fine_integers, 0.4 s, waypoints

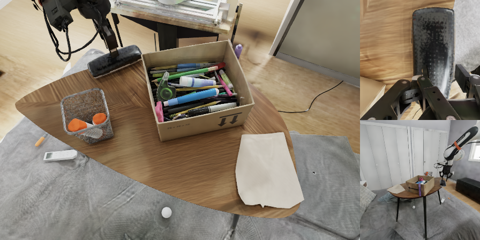R 545 0 54, 9 10 -99, -69 -71 -14, 42. Camera 941 319 552, -42 -12 -90, -28 96 0
54537,8,5413,-27916,11376,-768,4157

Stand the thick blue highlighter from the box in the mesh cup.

55263,5944,15349,-28226,13113,-2730,4213
